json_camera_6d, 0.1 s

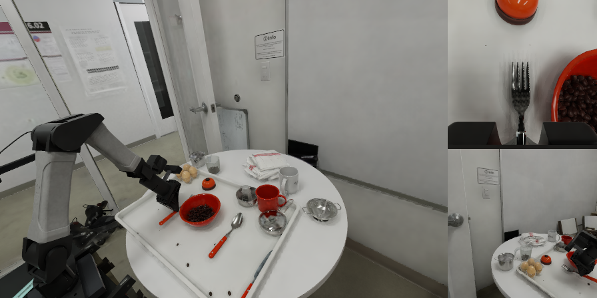R -201 253 794, 55 59 59, 74 -3 -67, 10. Camera 575, -15 -89 -44
{"arm": {"position": [-0.201, 0.253, 0.794], "rotation": [0.379, -0.804, 0.458, 0.745, -0.029, -0.667], "gripper": 0.010}}

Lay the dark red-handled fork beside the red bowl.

{"arm": {"position": [-0.192, 0.252, 0.805], "rotation": [0.370, -0.823, 0.431, 0.734, -0.026, -0.679], "gripper": 0.000}}
